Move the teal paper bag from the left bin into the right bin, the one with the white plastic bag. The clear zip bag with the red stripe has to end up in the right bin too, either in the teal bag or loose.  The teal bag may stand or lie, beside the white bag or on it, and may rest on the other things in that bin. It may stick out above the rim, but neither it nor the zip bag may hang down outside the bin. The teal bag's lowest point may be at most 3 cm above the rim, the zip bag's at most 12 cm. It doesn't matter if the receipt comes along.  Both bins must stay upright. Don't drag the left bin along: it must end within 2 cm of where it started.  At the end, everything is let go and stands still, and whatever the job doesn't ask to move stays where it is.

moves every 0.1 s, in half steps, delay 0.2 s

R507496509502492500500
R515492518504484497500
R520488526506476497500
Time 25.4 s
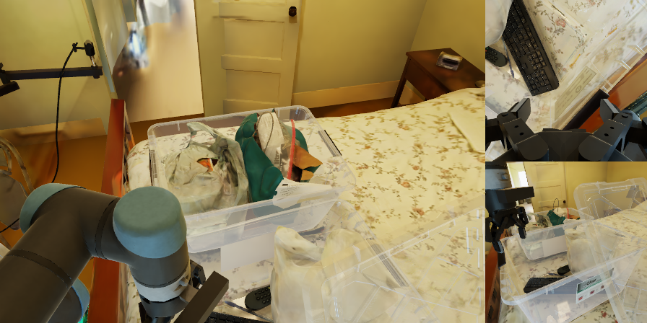C542 R472653314497600502447500415085

R524486531506472497500
R525484535506468497500
R525484537508468497500
R525484539507466495500
R526482541507466495500
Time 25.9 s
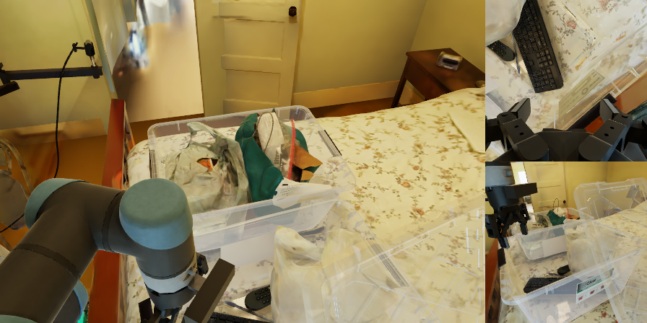C542 R475651318498600504459503409085

R520486532506474497500
R519488534506474497500
R519488534506476497500
R519486538507474495500
R522486541507472495500
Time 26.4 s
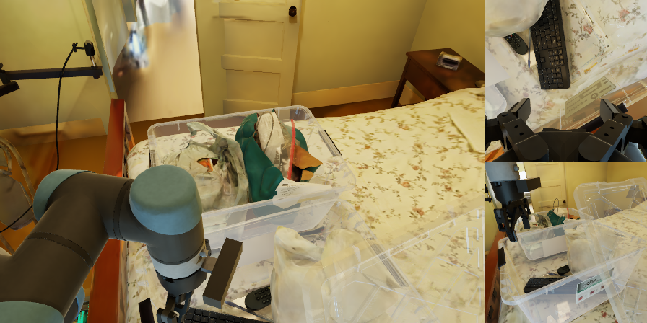C542 R478649323499600507473507404085

R517488534507476495500
R517488536507474495500
R517488538507474495500
R518486540507472495500
R520486542507472493500
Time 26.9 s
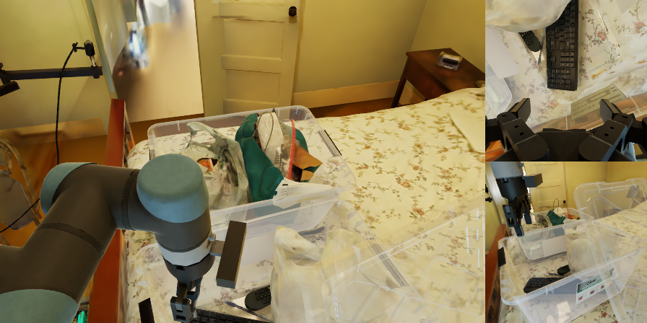C542 R481647329501599511486511402085

R517488538505474495500
R517488538505474493500
R516488540505474493500
R516486542507474493500
R518486544507472493500
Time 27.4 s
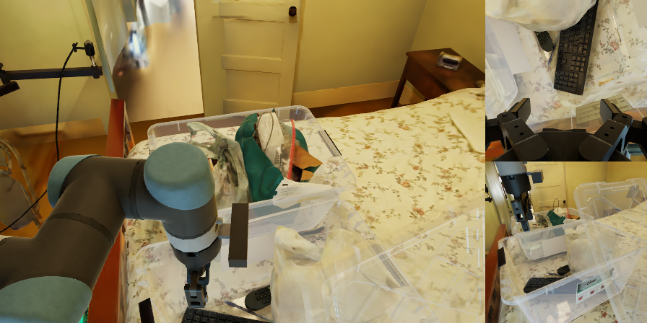C542 R484645334502599514500514401085

R516486540507476495500
R516488542507476493500
R516488542507476493500
R516488544507474493500
R516486546507472493500
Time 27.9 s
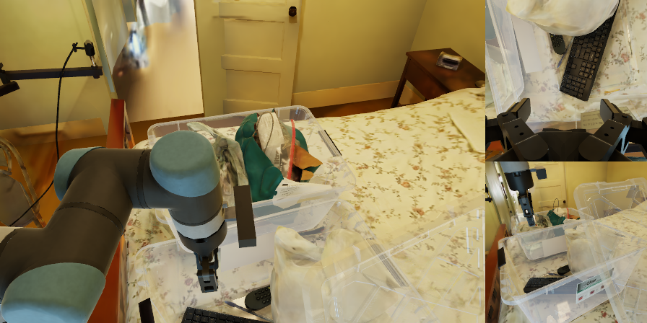C542 R486643340504598518513517402085

R514488544505474493500
R514488544505474491500
R514488544505474491500
R514488546507474491500
R514488546507474491500
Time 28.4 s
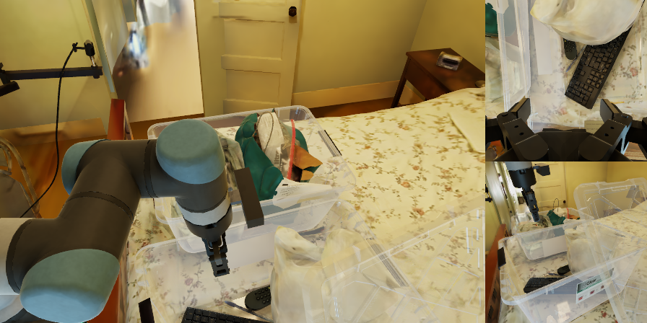C542 R488640347505598521527519406085

R514488544507476491500
R514488546507476491500
R514488546507476491500
R515488548507474491500
R513488549507474489500
